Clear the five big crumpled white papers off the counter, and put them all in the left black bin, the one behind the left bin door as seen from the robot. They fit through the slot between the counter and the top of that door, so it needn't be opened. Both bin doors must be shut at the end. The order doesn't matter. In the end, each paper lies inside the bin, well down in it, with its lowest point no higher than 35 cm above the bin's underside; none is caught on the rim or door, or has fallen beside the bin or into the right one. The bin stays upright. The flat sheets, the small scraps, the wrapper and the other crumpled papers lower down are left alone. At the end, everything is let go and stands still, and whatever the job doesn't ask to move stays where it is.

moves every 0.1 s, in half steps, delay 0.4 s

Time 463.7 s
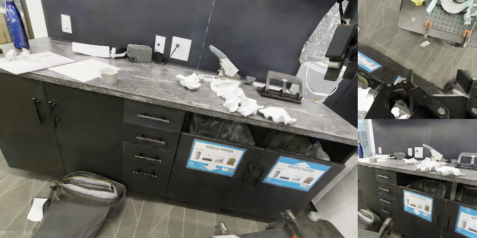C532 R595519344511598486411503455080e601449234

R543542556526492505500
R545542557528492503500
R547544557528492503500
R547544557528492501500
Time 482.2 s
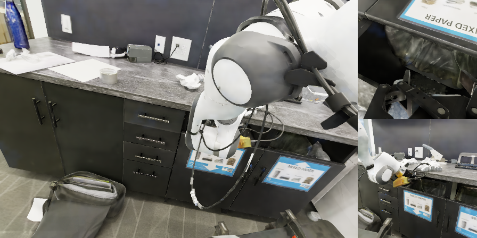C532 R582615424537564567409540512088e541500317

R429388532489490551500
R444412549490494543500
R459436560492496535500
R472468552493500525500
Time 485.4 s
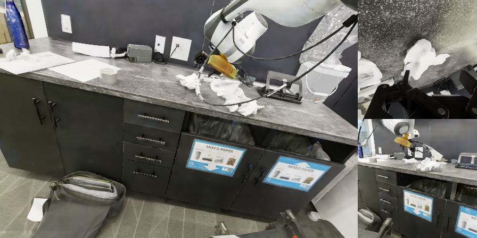C532 R539563465466576556407464491088e576476323

R507526507
R504510503
hold
R499492496
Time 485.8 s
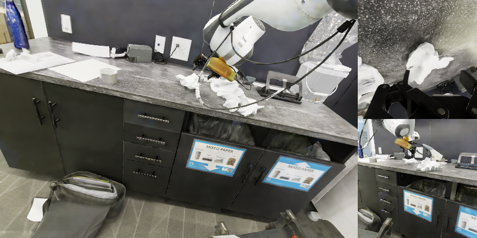C532 R540569466467577554407464494088e576478325

R497494493
R497496493
R497498491
R499498492
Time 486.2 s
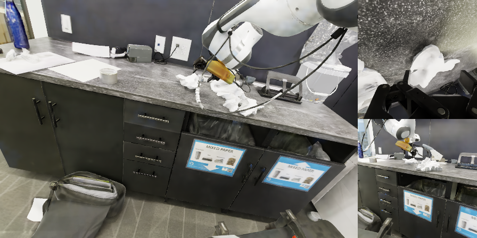C532 R540571467467578554407464496088e575480327

R501498492
R503498492
R503498492
R503498492
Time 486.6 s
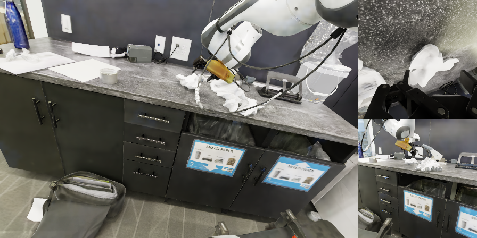C532 R540570467468578554407464496088e575480327

R501500492
R501500492
R501500494
hold
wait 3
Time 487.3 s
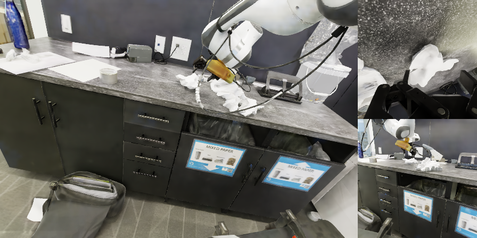C532 R540570467468578554407464496088e575480326

hold
R492522509
R485544516
R479562525
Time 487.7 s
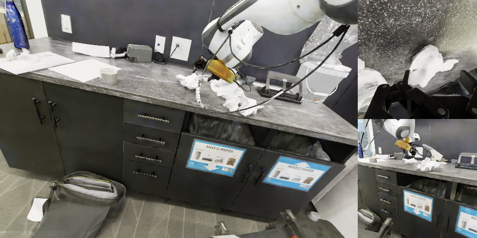C532 R540570466468578554407464496088e575480326

R476576534
R476574544
R478570553
R480556553508502501500
R483546552508502501500
R485534548508502501500
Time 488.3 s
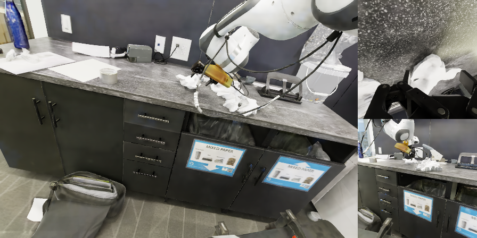C532 R539577465468580551407465496088e574483328

R488524543508502501500
R489516539508502501500
R492512533508502501500
R492508531508502501500
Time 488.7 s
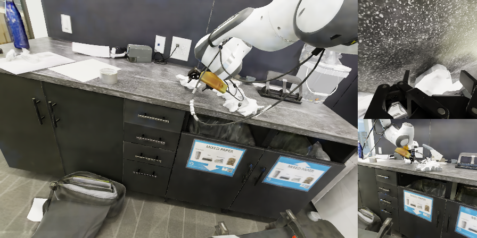C532 R537585468468580550406465496088e573489331

R493508529506502501500
R495508528506502501460
R495508528506502501460
R496508524506502501460
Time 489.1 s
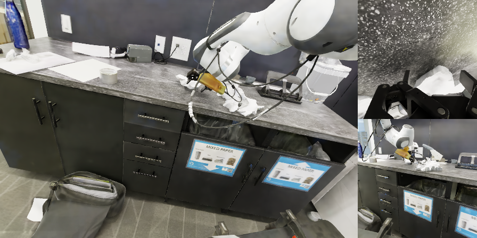C532 R536587469468580551407465496088e572492333

R496504520506502501460
R498500514504502501460
R499496506502502502460
R502494502500500502460
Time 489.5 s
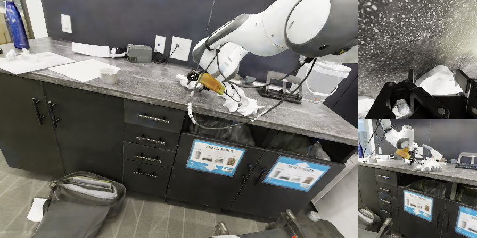C532 R536588471468579552407465496072e572494333

R502494498500500500460
R503498496498500500461
R503500494498500500461
R503500494
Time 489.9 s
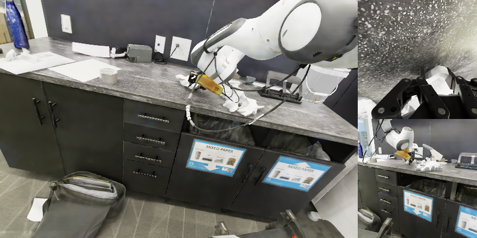C532 R535588473468578554407464496039e572496334

R503500494
R501500494
R501500494
R500484490
R501468486
R500440478
R500418467
R500432465
R502456466
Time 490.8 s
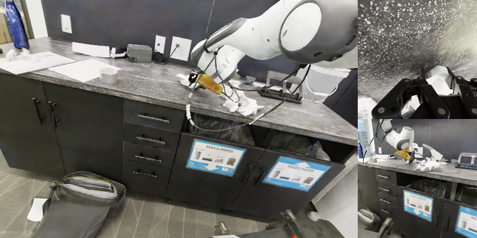C532 R535588474468578554407464496039e572496334

R505484470
R507500475495500495490
R506506479
R503502484
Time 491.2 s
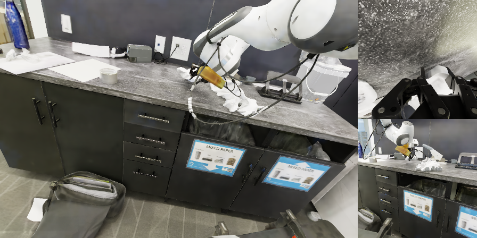C532 R534578473467576555407463495039e572491332

R500496490
R499492496
R500494498
hold
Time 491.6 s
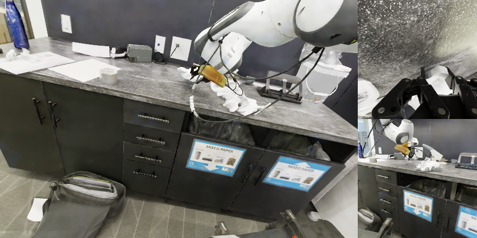C532 R535578471468578554407464496039e572488331

hold
R499502504
R499502504
R499502504
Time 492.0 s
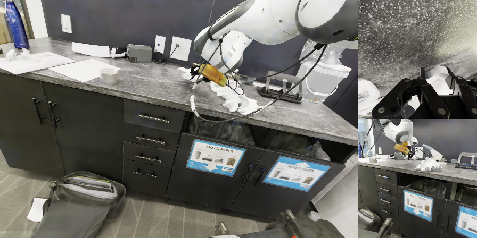C532 R535577470468578553406465496039e572487330

R499502504
R499502504
R499502504
R499502504
R499502504
R499502504
R499502504
R499502504
R499502504
R499502504
R499500504
R499500504
R499498504
R499498504
R501500482502504498490
R504504458503508496490
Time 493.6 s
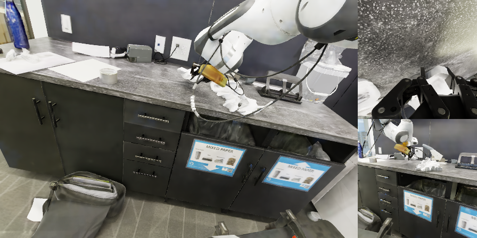C532 R535577469468579553406465496039e572486329

R506508434503512494490
R506508412503516492490
R506500397503518492490
R510494390503518492490
R519492385503520494490
R525492385503520494490
R529494383503520494490
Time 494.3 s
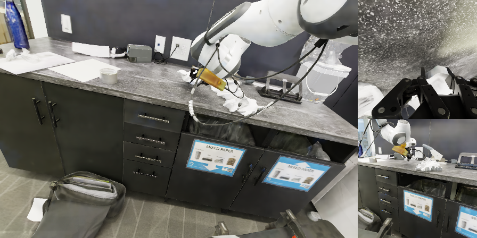C532 R535580465473578557405467499039e570484328

R531494384503518494490
R529494385505518495490
R529492385505518495490
R531492386505518497490
